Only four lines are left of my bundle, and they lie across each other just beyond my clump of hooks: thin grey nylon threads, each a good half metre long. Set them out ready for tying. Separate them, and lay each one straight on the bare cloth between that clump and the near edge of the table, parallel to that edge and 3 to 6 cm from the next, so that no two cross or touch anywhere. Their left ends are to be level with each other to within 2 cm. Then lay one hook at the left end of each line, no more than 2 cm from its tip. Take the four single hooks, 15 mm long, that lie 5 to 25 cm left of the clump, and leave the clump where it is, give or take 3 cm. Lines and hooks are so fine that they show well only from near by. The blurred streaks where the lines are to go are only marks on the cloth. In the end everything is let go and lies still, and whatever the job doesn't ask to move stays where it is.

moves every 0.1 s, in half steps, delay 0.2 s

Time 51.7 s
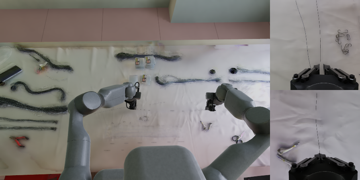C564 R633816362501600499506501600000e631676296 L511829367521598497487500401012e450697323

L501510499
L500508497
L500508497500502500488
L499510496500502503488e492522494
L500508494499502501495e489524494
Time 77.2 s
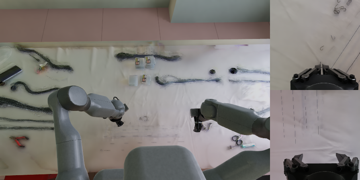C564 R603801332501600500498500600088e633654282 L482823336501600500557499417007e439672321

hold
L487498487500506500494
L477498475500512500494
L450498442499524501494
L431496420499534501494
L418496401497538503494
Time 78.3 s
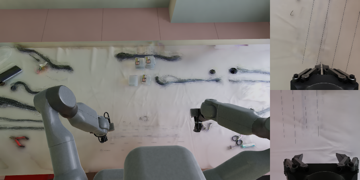C564 R603801332501600500498500600088e633654282 L457824310500600500519500402007e430666317

L484526479e475532497
L494516492
L501508504500502500514
L500504503500502500513
L501490504500500500510
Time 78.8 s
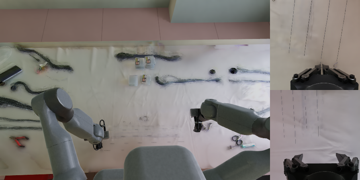C564 R603801332501600500498500600088e633654282 L453829304500600499517499401008e426670317

L503476503
L518464524500504500500
L535460541500508500500
L562472576503514500500
L577488596503516500500e547498515
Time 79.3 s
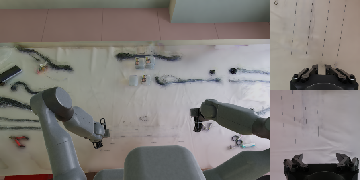C564 R603801332501600500498500600088e633654282 L456823307499600498514498401018e429667317

L585496610504516499500e548512517
L586500612503516497500
L584500609501518499500
L579498607503516500500
L560498582504512499500e520530508
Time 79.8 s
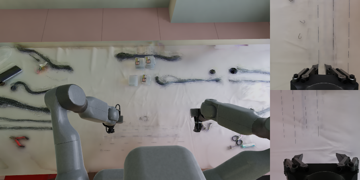C564 R603801332501600500498500600088e633654282 L478821333499600498497498400018e442667321

L543500556504508499500e494530506
L518502524
L510500510
hold
hold
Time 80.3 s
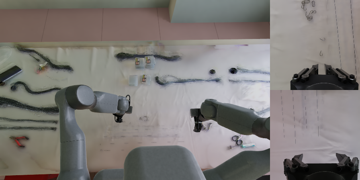C564 R603801332501600500498500600088e633654282 L485821343500600500492500400018e447672322

hold
L508508500
L516516499
L524530496
L528538497e500550506
L521532496e490546504
L513520499
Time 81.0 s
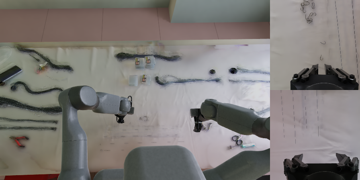C564 R603801332501600500498500600088e633654282 L489827342499600500491500400018e448676323

L503510503
L500508503
L500506500
L501506501e487512499
L500506500499500499481e484514499
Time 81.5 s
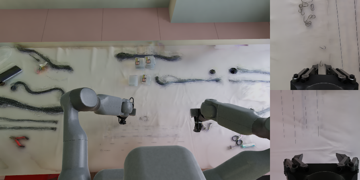C564 R603801332501600500498500600088e633654282 L490829342499600500492500400018e448681324

L500506497499498499481
L500504497499498499490
L500502497500500500494
L499496496500500500494
L494488494500500500494
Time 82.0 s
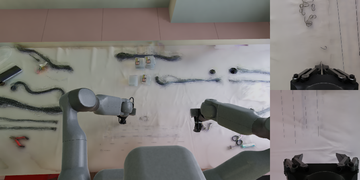C564 R603801332501600500498500600088e633654282 L490830343500600500492500400007e446681323

L493476493
L490468496
L493472496
L494478494
L499488496
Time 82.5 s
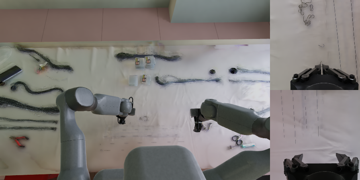C564 R603801332501600500498500600088e633654282 L489825341500600500492500400007e444678323

L499494499
hold
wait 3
L486498492
L472498480
L439498456
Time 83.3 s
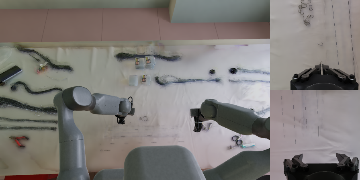C564 R603801332501600500498500600088e633654282 L487823340500600500492500400007e439675321

L415498438
L399498422
L399498417
L407508424e460472480
L418516432e479480487
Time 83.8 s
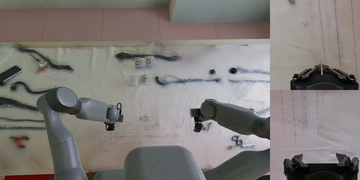C564 R603801332501600500498500600088e633654282 L467822327500600501492501400007e428672318

L439526453
L459534468
L482528482
L490518493e516506507
L497508500499500499514e520498508
